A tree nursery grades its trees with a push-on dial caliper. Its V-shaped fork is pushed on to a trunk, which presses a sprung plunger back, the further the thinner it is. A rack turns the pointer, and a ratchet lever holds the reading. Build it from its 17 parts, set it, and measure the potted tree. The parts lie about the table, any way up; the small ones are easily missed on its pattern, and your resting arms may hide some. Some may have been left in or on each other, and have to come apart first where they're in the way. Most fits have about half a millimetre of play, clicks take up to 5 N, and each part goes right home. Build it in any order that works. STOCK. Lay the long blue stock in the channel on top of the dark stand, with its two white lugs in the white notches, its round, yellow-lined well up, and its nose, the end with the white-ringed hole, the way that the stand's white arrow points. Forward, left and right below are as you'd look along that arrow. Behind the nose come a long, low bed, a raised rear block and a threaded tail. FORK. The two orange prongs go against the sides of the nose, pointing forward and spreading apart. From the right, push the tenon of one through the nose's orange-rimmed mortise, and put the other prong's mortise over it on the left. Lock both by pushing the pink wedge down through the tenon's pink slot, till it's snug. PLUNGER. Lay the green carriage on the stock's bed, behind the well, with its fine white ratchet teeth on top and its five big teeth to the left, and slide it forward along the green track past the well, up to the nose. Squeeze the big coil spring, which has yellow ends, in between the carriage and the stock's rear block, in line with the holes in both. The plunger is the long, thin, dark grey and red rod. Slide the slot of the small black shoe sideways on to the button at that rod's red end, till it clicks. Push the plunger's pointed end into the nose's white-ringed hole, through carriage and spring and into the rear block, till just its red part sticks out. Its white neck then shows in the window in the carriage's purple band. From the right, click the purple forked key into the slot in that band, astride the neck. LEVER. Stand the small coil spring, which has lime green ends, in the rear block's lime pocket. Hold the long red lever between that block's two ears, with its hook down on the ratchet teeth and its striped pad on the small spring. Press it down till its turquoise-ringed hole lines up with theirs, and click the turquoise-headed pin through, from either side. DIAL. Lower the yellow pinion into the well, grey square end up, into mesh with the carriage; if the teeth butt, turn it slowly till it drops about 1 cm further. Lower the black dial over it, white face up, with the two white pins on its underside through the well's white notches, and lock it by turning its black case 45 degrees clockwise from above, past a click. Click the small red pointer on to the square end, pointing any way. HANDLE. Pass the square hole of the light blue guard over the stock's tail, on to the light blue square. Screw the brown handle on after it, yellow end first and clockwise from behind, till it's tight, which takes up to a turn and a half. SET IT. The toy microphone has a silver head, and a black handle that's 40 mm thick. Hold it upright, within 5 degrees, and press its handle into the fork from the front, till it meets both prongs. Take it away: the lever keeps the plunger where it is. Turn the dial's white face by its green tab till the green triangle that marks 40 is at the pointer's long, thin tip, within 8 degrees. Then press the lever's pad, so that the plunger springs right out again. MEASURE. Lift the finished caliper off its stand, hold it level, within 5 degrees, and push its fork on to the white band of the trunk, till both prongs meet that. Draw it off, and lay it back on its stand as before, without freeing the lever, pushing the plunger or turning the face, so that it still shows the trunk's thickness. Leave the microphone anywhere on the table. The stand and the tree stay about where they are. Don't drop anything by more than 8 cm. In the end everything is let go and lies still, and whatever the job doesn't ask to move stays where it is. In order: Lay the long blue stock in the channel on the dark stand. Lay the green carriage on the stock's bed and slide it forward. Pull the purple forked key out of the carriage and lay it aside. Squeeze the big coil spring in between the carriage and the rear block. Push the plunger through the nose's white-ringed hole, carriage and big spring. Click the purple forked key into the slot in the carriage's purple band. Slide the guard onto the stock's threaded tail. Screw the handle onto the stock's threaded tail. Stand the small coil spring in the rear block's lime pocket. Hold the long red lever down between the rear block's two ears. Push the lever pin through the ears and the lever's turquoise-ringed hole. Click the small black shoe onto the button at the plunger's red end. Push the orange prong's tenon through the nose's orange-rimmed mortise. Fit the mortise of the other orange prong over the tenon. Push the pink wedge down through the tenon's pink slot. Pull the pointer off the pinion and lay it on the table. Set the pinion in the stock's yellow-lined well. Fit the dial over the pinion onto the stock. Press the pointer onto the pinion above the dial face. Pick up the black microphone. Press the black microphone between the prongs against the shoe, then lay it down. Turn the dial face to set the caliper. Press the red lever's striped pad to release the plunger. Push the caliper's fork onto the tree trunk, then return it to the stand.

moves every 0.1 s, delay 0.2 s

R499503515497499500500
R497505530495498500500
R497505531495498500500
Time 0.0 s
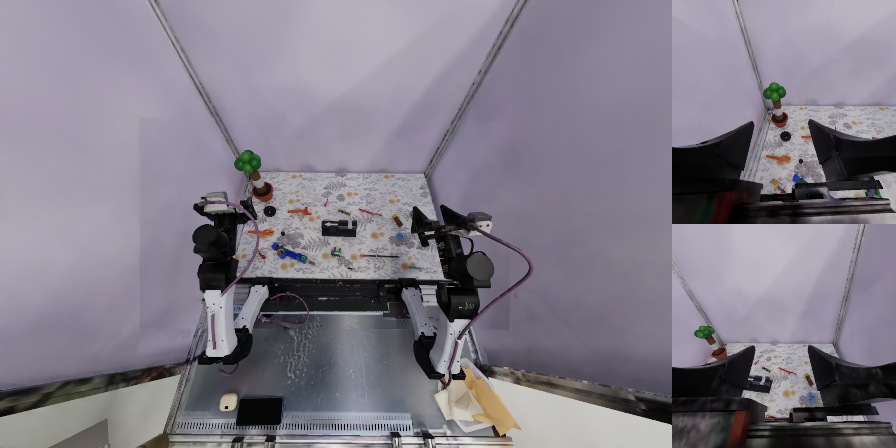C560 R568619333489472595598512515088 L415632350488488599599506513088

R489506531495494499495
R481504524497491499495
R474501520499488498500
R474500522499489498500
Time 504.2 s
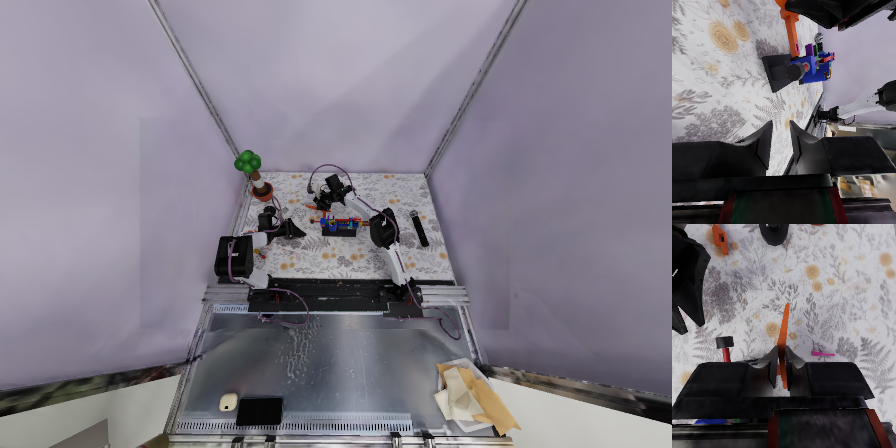C560 R473721400423562514517498599013 L459726365584537539548416477027

R497494499
R497494500
R497494500
R498494500
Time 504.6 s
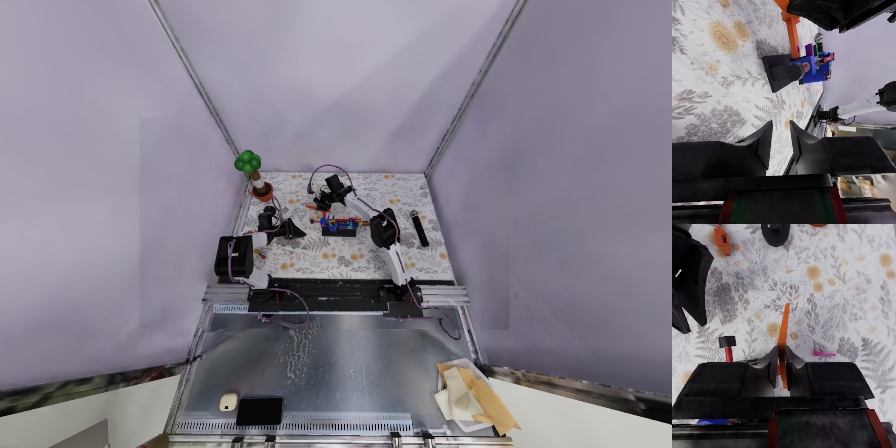C560 R473720399422562514516498599013 L459726365584537539548416477027

R498495500
R499496501
R500497501
R500497501
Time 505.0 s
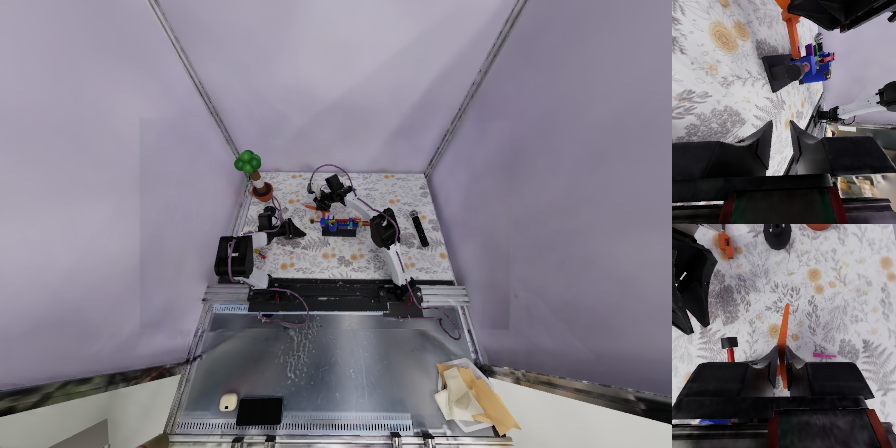C560 R472720399421560513516499599013 L459726365584537539548416477027

R500498501
hold
hold
hold
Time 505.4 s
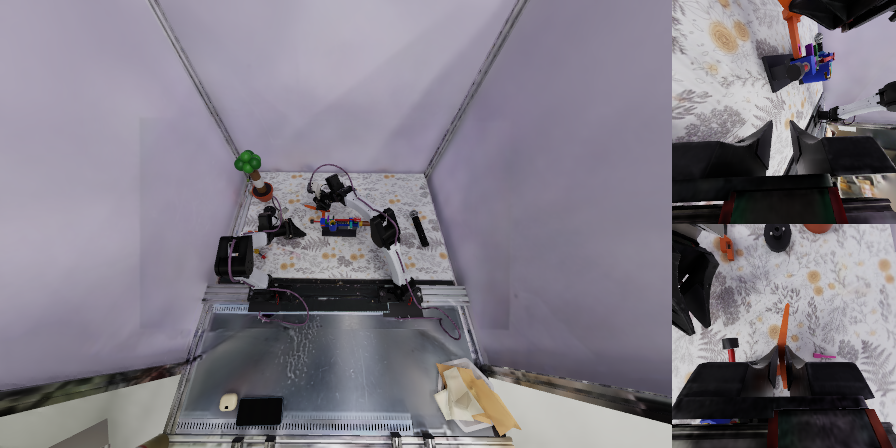C560 R472719399421560513516499599013 L459726365584537539548416477027

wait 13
R500501498
R500502497499500500490
R500501496
R499501495
R499501493
R499501490
R500503488
R500506485
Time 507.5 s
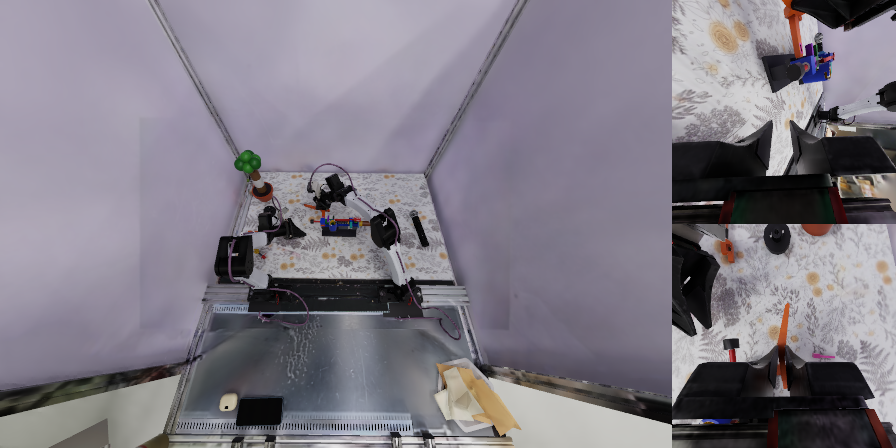C560 R472718399421559514516499599013 L459726365584537539548416477027

R500508487
R500510488497500498490
R500510488496499498490
R500511488496499498490
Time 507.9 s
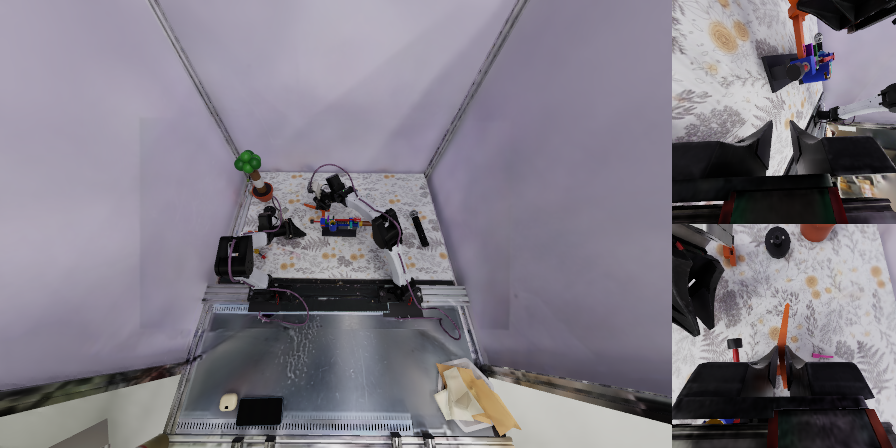C560 R472716398420558515516497599013 L459726365584537539548416477027

R500511488496499498490
R500511488496499497490
R500511488496499497490
R500511489496499497490
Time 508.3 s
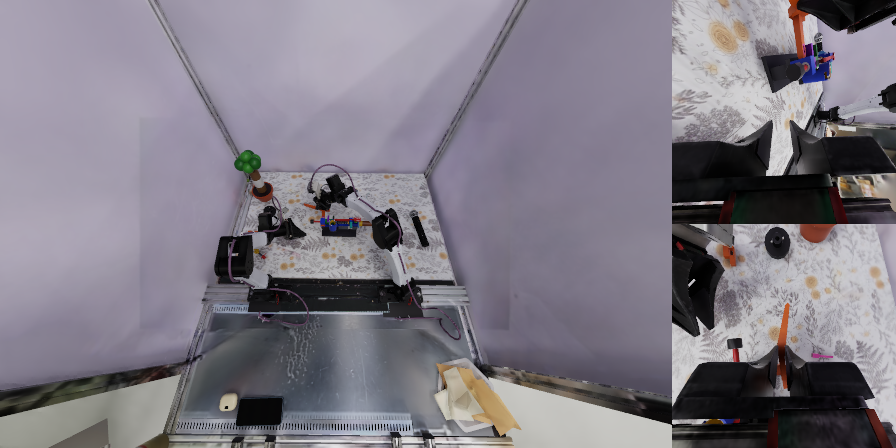C560 R472716398420558516516496599013 L459726365584537539548416477027

R500511489496499498490
R500510489495499498490
R500510490495499498490
R500511490495499498490
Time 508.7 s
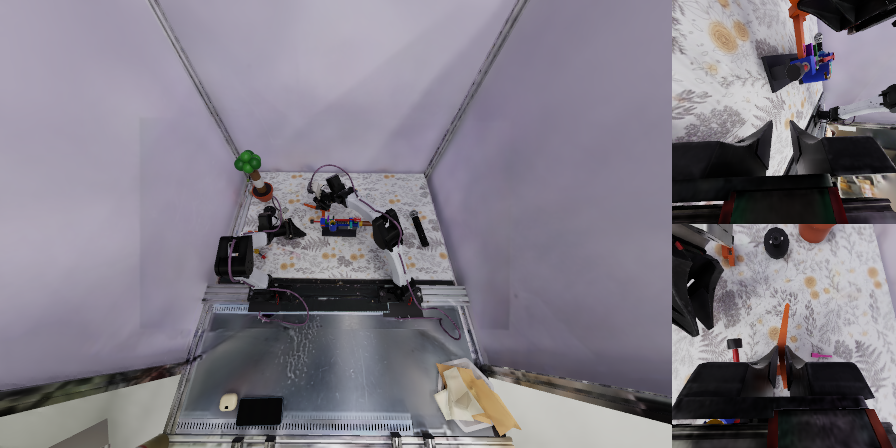C560 R472716398420557517517495598013 L459726365584537539548416477027

R500511490495499498490
R500510491495499498490
R500509491495499498490
R500509492495499498490
R500509492495499498490
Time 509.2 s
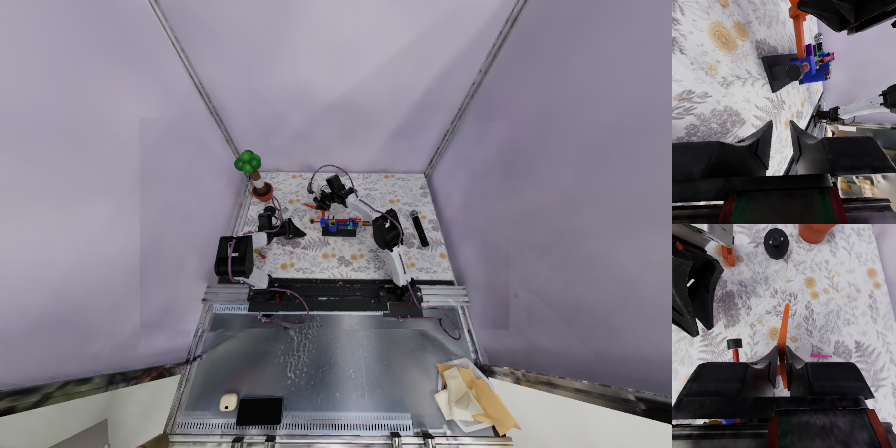C560 R472716398420557517517495598013 L459726365584537539548416477027

R500508492496499498490
R500508494496499498490
R503506498497500499490
R504505501
R505504505
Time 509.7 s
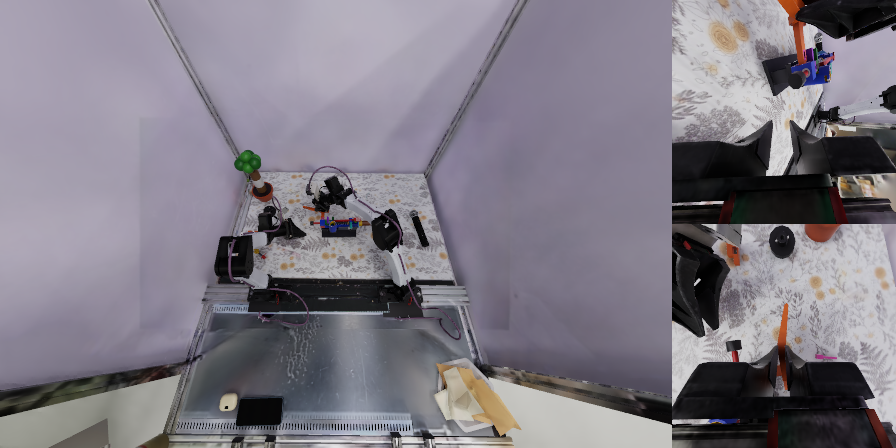C560 R470717395420559514515496599013 L459726365584537539548416477027

R505503505
R505503505
R505503505
R504503505
R504503505
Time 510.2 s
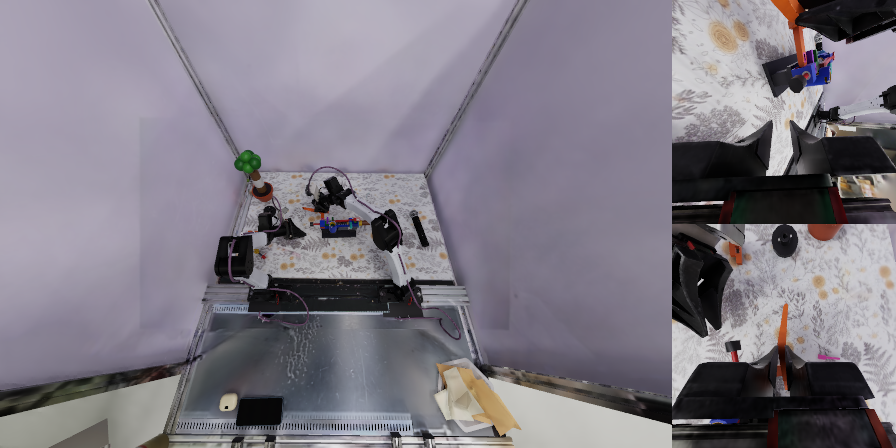C560 R470717395420559513515498599013 L459726365584537539548416477027

R503502504
R502501504
R500500504
R500499504
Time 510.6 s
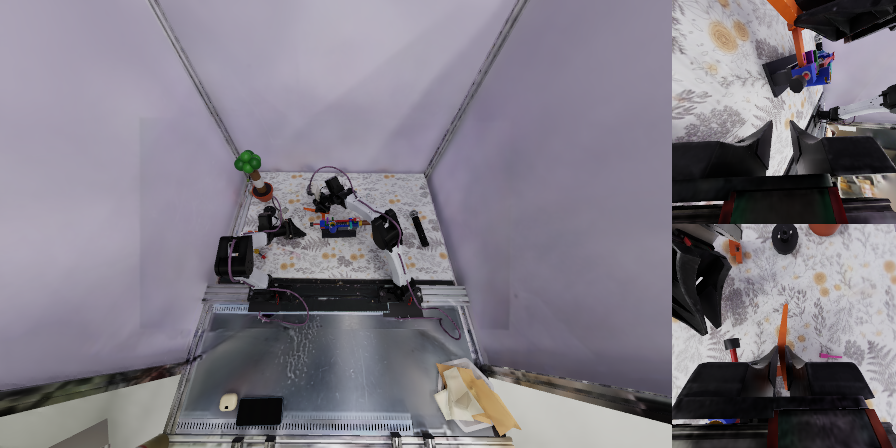C560 R471718395420559512515500599013 L459726365584537539548416477027

R500499504
R500499504
R500499504
R500499503
R500499503
R500499503
R500499503
R500499503
R500499502
hold
R500500499
R500500497
R500499495
R499497494
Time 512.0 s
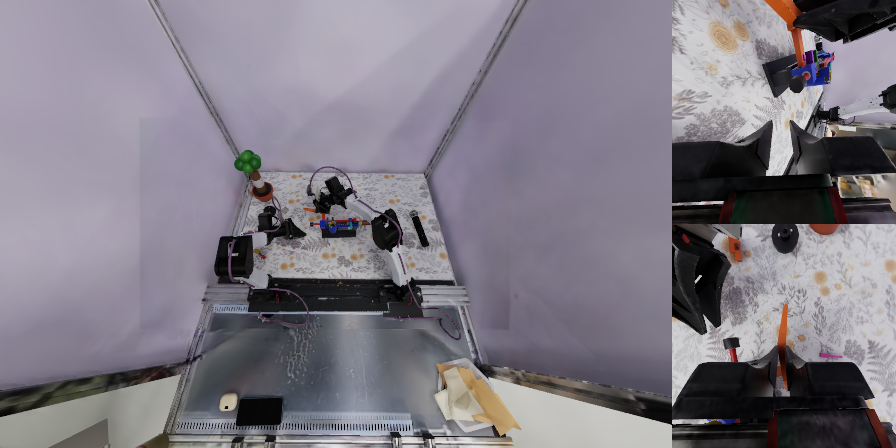C560 R472719395421560512515500599013 L459726365584537539548416477027

R498493492
R497490490
R497488488
R496486485
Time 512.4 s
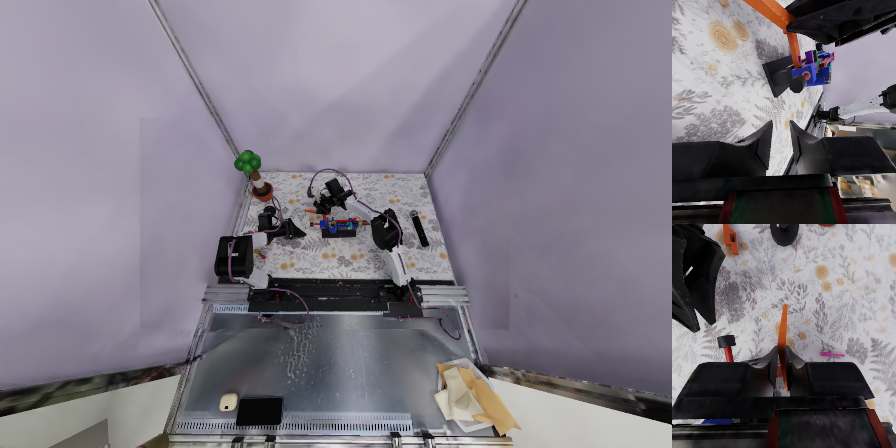C560 R472722395422561513516499599013 L459726365584537539548416477027

R496486486
R496487486
R496487487
R496487486
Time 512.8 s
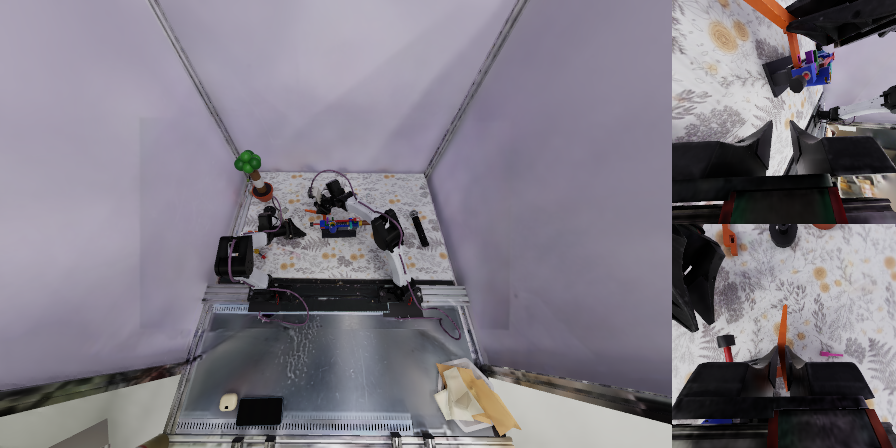C560 R473721395421559515516497599013 L459726365584537539548416477027

R496487486
R496487487
R496488487
R496488488497499501490
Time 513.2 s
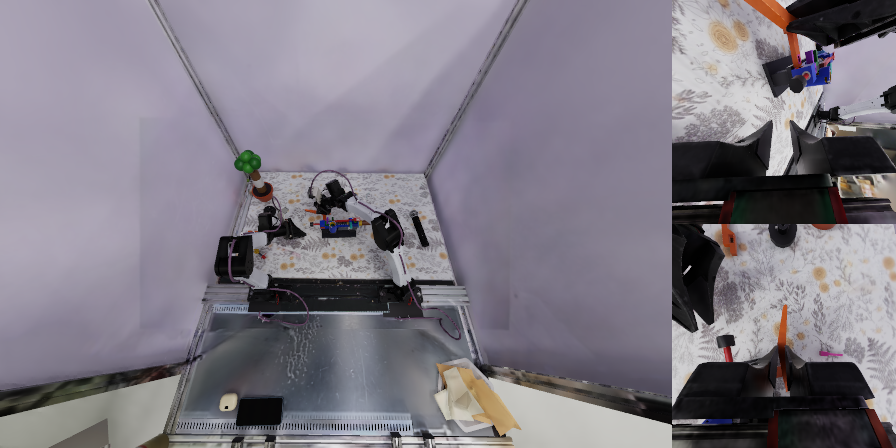C560 R473721395421560515516496599013 L459726365584537539548416477027

R497489491497499502490
R497489496
R498490500
R498490502501500503490
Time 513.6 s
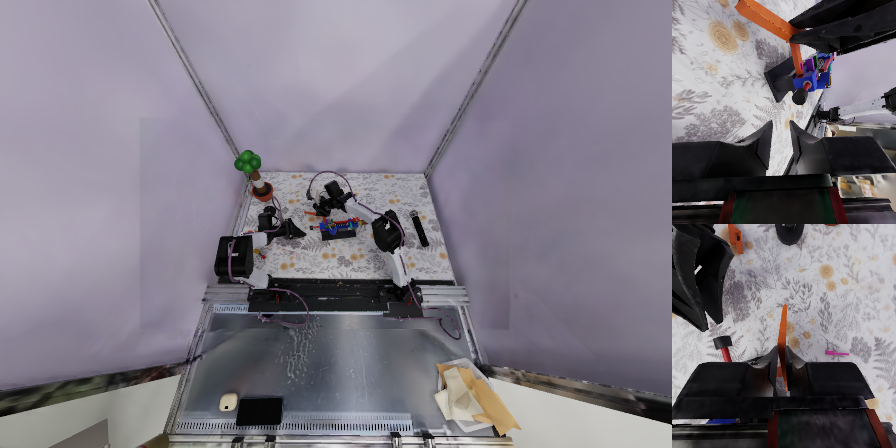C560 R472721391422561513516498599013 L459726365584537539548416477027

R497491502501500503490
R497492502
R497493502
R498494502
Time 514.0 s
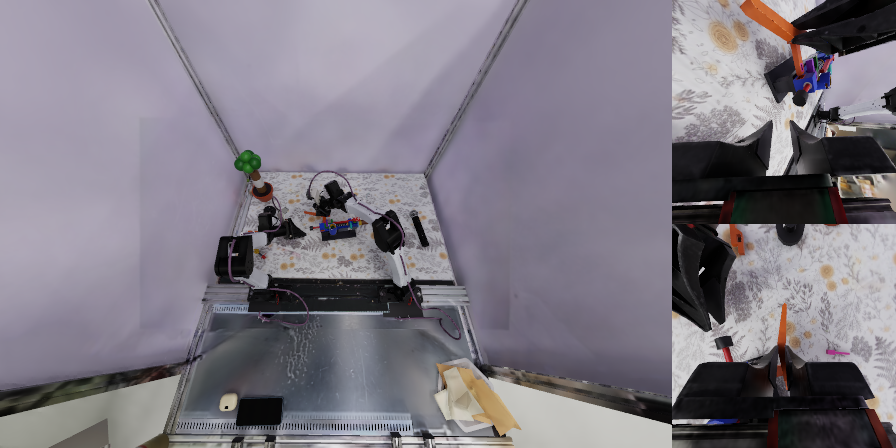C560 R472720391422561513516499599013 L459726365584537539548416477027

R498495502
R498495502
R498496502
R498496502
R498496502
R498496502
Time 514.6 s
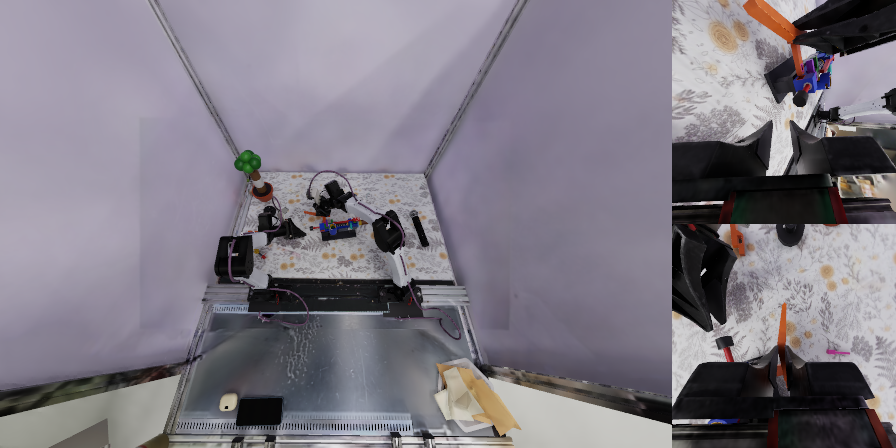C560 R472720390422561513516500599013 L459726365584537539548416477027

R498496502
R498496502
R498497502
R498497503
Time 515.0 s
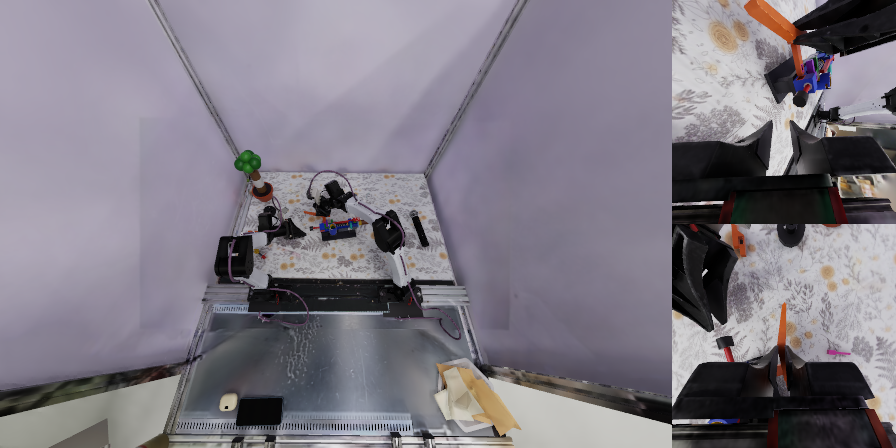C560 R472720390422561513516500599013 L459726365584537539548416477027

R498497502
R498497502
R499497502
R498497502
R498497501
R499498499
R499499498
R500500496
R500503494
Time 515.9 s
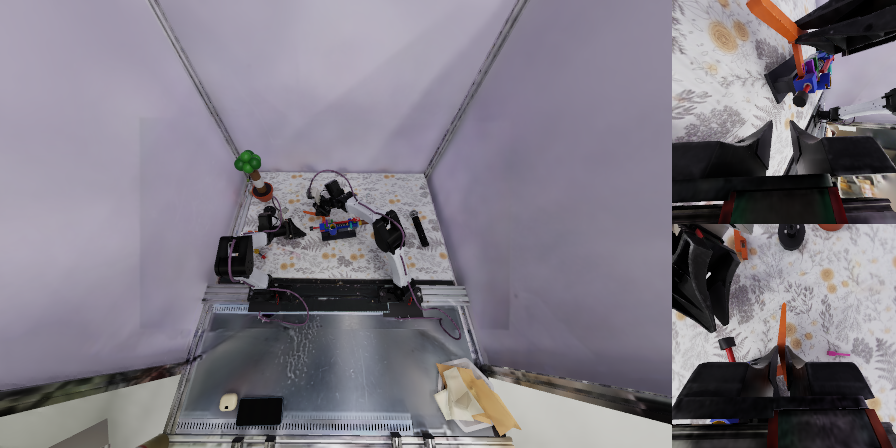C560 R472719390421560512516500599013 L459726365584537539548416477027

R501507492
R501510489
R501511490500500497490
R501512490499500496490
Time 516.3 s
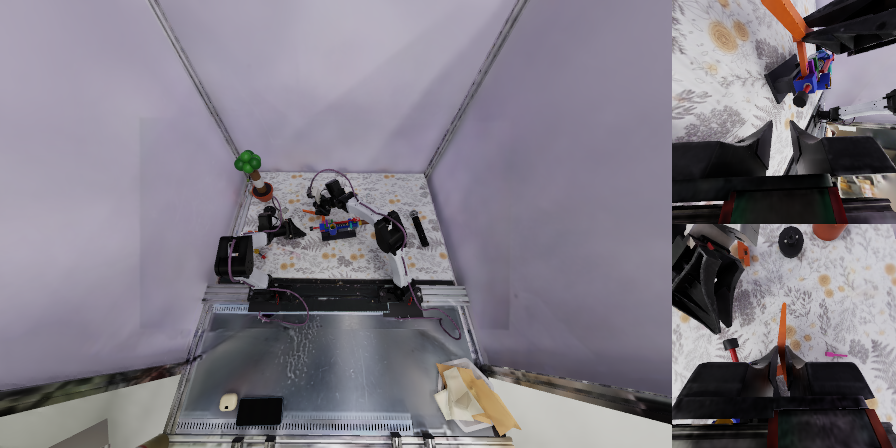C560 R471716390419557514516499599013 L459726365584537539548416477027

R501513492498500495490
R501514492498500495490
R501514492498500495490
R501514492498500495490
R501514493498500495490
R502513493498500496490
R502513493498500496490
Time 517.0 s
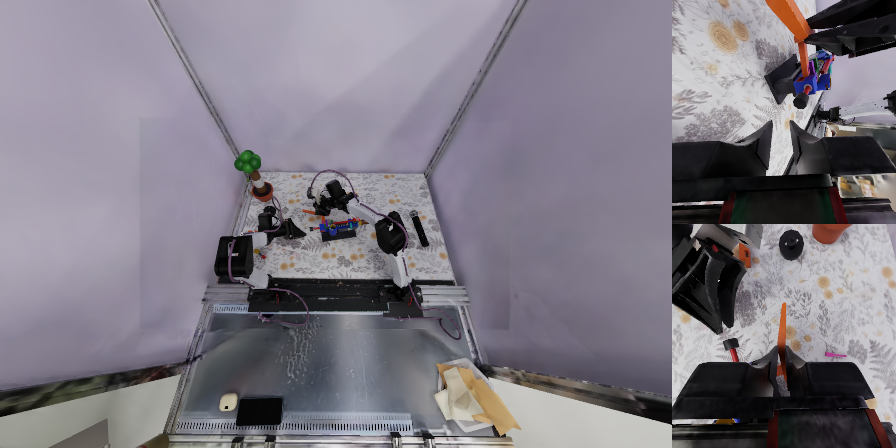C560 R471716389419557514516498599013 L459726365584537539548416477027

R502513493497500497490
R502512494497500497490
R502512494496500497490
R502512494496500497490
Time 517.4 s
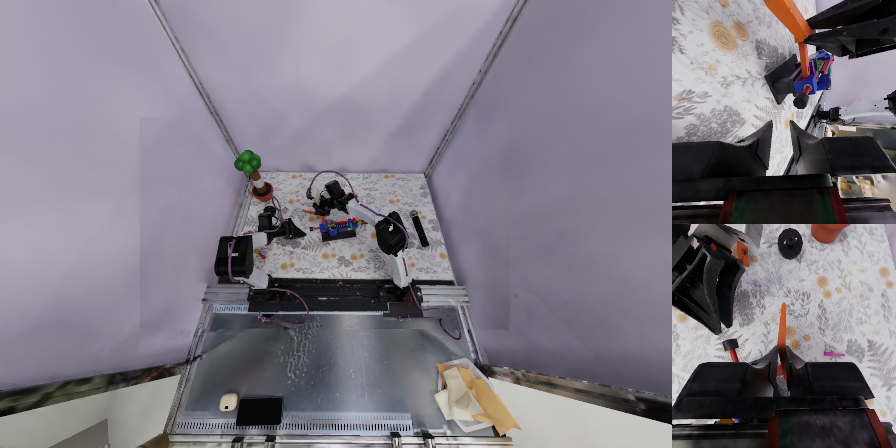C560 R471715389420557516516496599013 L459726365584537539548416477027

R502511494496500498490
R501510495496500498490
R502510495496500498490
R502510495496500498490
R502510495496500498490
R502510495496500498490
R502510495496499498490
R502510495496499498490
R502510495496500498490
R502510495496500498490
R502510495496500498490
R502509495497500498490
R501509494
R502509492497500498490
R502509491497500498490
R502509490497500498490
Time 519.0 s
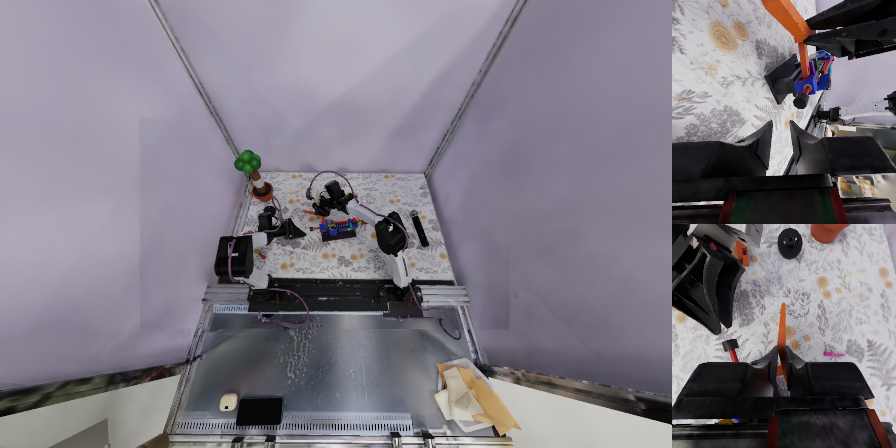C560 R471716389420557516517495598013 L459726365584537539548416477027

R502510490496500498490
R502511490495500498490
R501511490495499498490
R501511490495499498490
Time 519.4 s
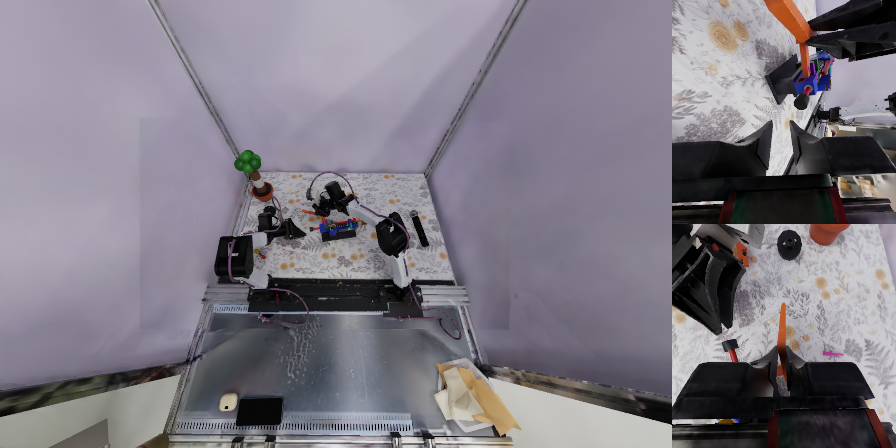C560 R471715389420557518517493598013 L459726365584537539548416477027

R501511490495500498490
R501512490495500498490
R501512491494500498490
R501512491494499497490
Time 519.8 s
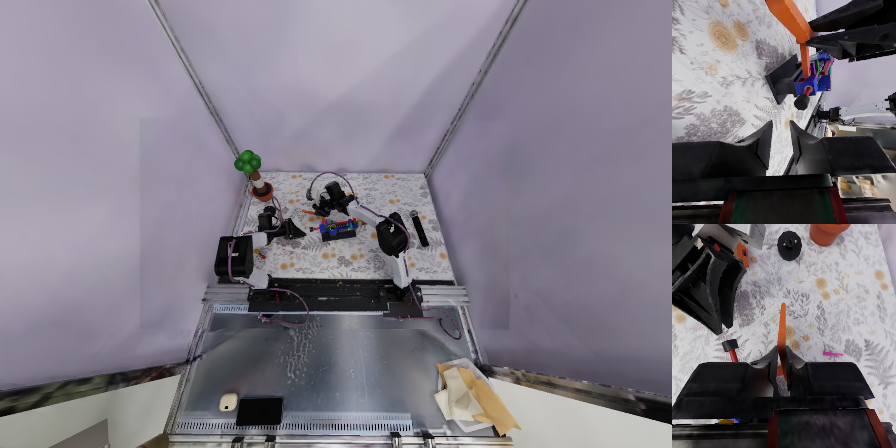C560 R471715388419556518517493598013 L459726365584537539548416477027

R501512491494499497490
R501512492494500497490
R501512492494500497490
R501512492494500497490
R501512492494499498490
R501512492494499498490
R501512491494499498490
R501512491494499498490
R502512493493501498490
R503512495493502498490
R502512496492502498490
R502513497492503499490
R502513498491504499490
R501514498491504499490
R501514499491505499490
R500514499490505500490
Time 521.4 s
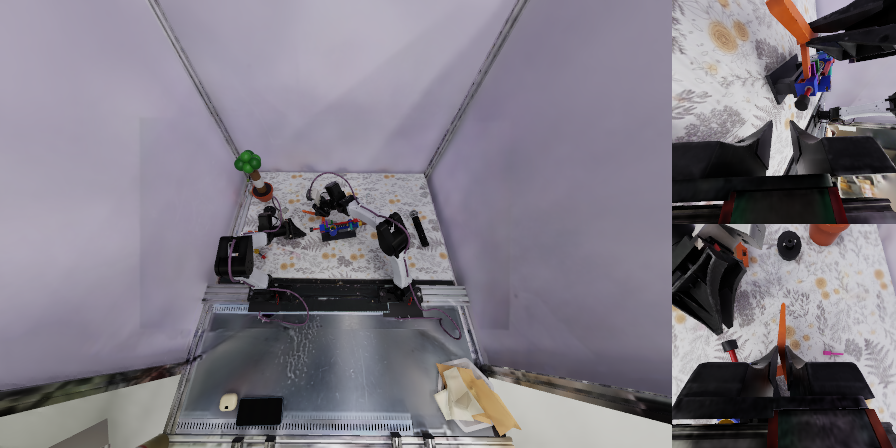C560 R471715388420557518518493598013 L459726365584537539548416477027

R500514500490505500490
R499514500490505500490
R500514503492504500490
R500514506492505501490
